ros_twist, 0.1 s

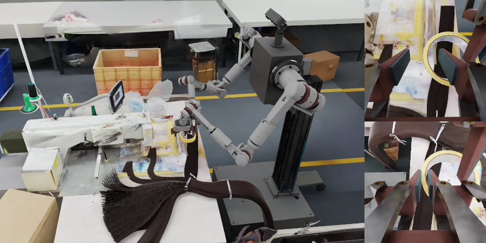R 493 53 164, 0 57 -82, 100 -1 0, 10. L 578 58 172, 0 -58 -82, -100 1 -1, 48. Base. Camera 765 1532 1277, -11 -82 -56, -99 13 0

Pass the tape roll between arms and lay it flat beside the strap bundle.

right_twist: {linear: {x: 0.000, y: 0.000, z: 0.000}, angular: {x: 0.00, y: 0.00, z: 0.00}}
right_gripper: {position: 0.000}
left_twist: {linear: {x: -0.004, y: -0.005, z: -0.032}, angular: {x: 0.00, y: 0.00, z: 0.00}}
left_gripper: {position: 0.036}
cmd_vel: {linear: {x: 0.000, y: 0.000}, angular: {z: 0.00}}
